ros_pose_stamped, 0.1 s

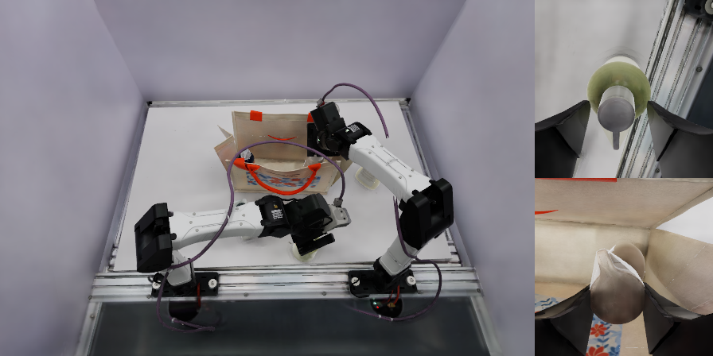R 382 -120 182, 62 6 -78, 4 -100 -4, 47. L 104 -71 151, 15 -55 -82, -96 -27 0, 60. Camera -167 50 963, 50 0 -87, -1 -100 0
right_pose: {position: {x: 0.3824, y: -0.1204, z: 0.1819}, orientation: {x: -0.945, y: -0.015, z: -0.327, w: 0.025}}
right_gripper: {position: 0.0466}
left_pose: {position: {x: 0.1044, y: -0.0710, z: 0.1511}, orientation: {x: 0.759, y: -0.577, z: 0.239, w: 0.183}}
left_gripper: {position: 0.0601}

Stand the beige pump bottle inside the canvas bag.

right_pose: {position: {x: 0.3701, y: -0.1279, z: 0.1702}, orientation: {x: -0.954, y: -0.031, z: -0.298, w: 0.004}}
right_gripper: {position: 0.0008}
left_gripper: {position: 0.0600}
